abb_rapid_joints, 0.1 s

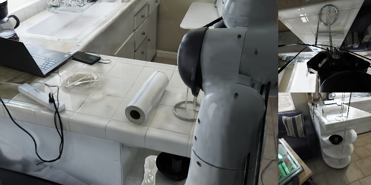R joints -10 10 -21 -96 47 103 -99, 629 -154 576, 36 56 -74, -83 55 1, 27. Camera -293 185 1037, 83 -12 -55, -15 -99 0
MoveAbsJ [-9.6,9.8,-20.6,-95.8,46.8,102.8,-98.6], vmax, fine, tool0;
g_MoveTo 27.3;

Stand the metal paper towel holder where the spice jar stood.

MoveAbsJ [-9.5,9.0,-20.5,-96.8,46.8,103.3,-99.4], vmax, fine, tool0;
g_MoveTo 0.0;
